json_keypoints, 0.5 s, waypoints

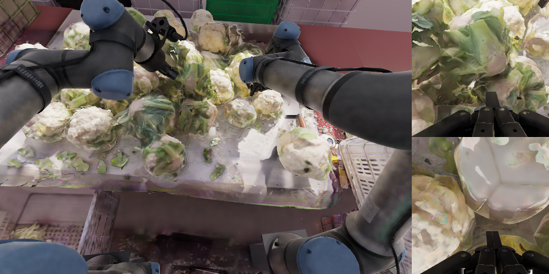R 658 -302 94, 4 13 -99, 26 96 13, 1. L 585 45 283, 34 -36 -87, -74 -68 0, 0. Camera 76 5 760, 48 -9 -87, -10 -99 4
{"right": {"points": [653.8, -316.7, 212.5, 655.4, -311.7, 92.1, 660.9, -291.4, 94.9]}, "left": {"points": [544.7, 88.4, 387.6, 578.0, 37.9, 283.4, 592.8, 51.5, 283.5]}}

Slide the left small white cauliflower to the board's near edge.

{"right": {"points": [651.9, -314.7, 166.4, 653.5, -308.9, 46.1, 658.8, -289.1, 48.9]}, "left": {"points": [544.7, 88.5, 387.5, 578.1, 38.0, 283.4, 592.8, 51.5, 283.5]}}
